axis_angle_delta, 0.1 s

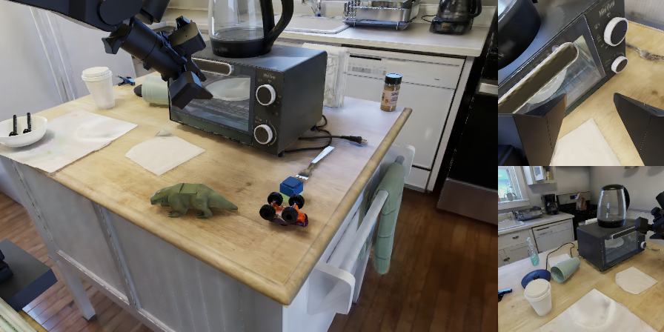R 459 -107 178, 68 -28 -68, -62 -71 -33, 56. Camera -68 -550 405, 71 46 -53, 52 -85 -4

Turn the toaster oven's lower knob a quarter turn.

position: 0.0 -1.1 -1.0; rotation: -0.86 0.06 0.51 7.8; gripper: 5.6
